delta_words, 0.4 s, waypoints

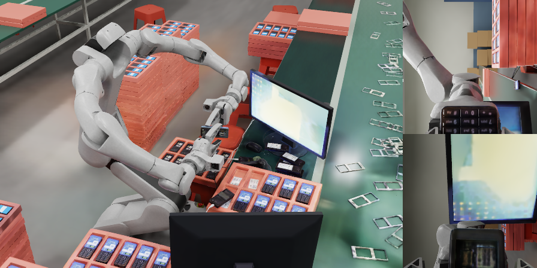R 68 988 1445, 44 1 90, 0 100 -1, 69. L 30 994 1487, -40 0 -92, 0 100 0, 44. Camera 1266, 0 56 83, 100 0 0

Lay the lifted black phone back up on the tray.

R right 5 up 1 away 10 tipaway 0 L right 3 up 5 tipnear 1 tipright 1 close 7
